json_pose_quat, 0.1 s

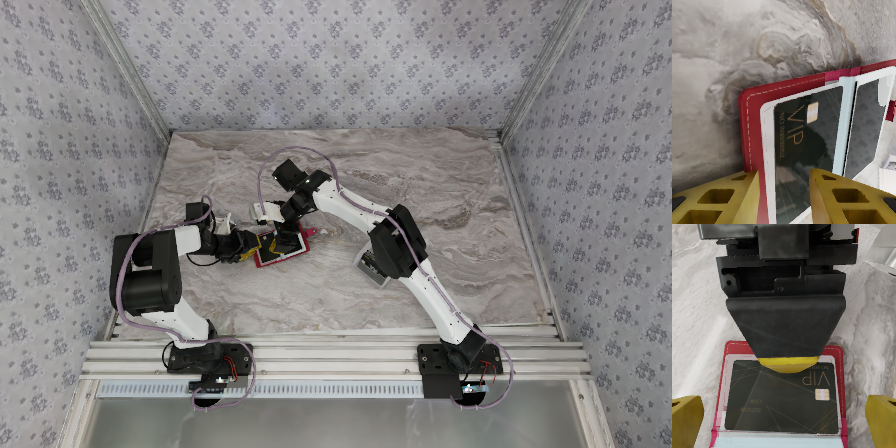R 309 180 71, -25 65 -71, 93 36 -1, 83. L 294 225 21, 28 -66 -70, 24 -66 71, 23. Camera -167 -1 955, 50 0 -87, 0 -100 0
{"right": {"position": [0.309, 0.180, 0.071], "rotation": [0.313, -0.527, -0.762, -0.212], "gripper": 0.083}, "left": {"position": [0.294, 0.225, 0.021], "rotation": [0.378, 0.907, 0.166, 0.085], "gripper": 0.023}}

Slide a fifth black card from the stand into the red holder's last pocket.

{"right": {"position": [0.313, 0.175, 0.054], "rotation": [0.300, -0.540, -0.761, -0.199], "gripper": 0.082}, "left": {"position": [0.286, 0.226, 0.011], "rotation": [0.367, 0.912, 0.172, 0.070], "gripper": 0.022}}
